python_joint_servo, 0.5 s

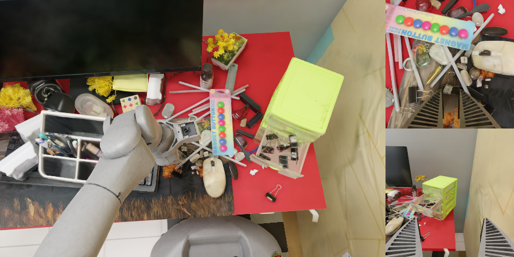R joints -143 4 9 -166 4 -25 6, 352 -267 250, 93 -2 -38, -1 -100 2, 119. L joints -6 14 109 -37 -38 23 -52, 644 108 18, 10 -23 -97, -98 -20 -6, 29. Camera 429 84 841, 32 -2 -95, -7 -100 0
right.servo_j([-2.500, 0.072, 0.152, -2.896, 0.064, -0.431, 0.113])
right.gripper.move(0.119)
left.servo_j([-0.103, 0.252, 1.895, -0.640, -0.669, 0.403, -0.914])
left.gripper.move(0.029)

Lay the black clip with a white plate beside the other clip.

left.servo_j([-0.125, 0.241, 1.970, -0.625, -0.746, 0.387, -0.907])
left.gripper.move(0.025)
